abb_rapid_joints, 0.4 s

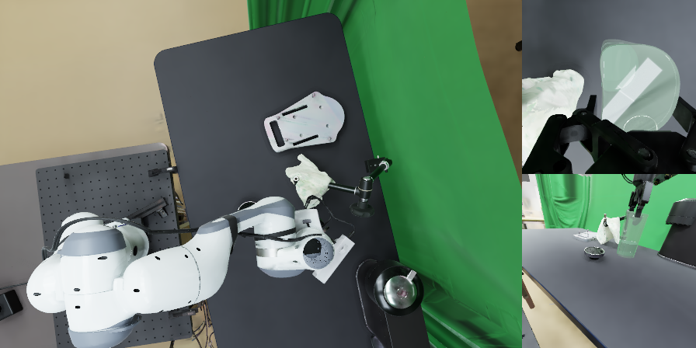R joints -6 14 1 -121 0 134 -137, 571 -42 191, 0 0 -100, -74 -67 0, 84. Camera 474 112 1379, 1 4 -100, 99 -16 0
MoveAbsJ [-5.5,13.9,1.4,-120.7,-0.2,134.0,-136.6], vmax, fine, tool0;
g_MoveTo 83.8;

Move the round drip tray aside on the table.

MoveAbsJ [-4.1,7.8,1.7,-122.6,0.1,129.8,-135.1], vmax, fine, tool0;
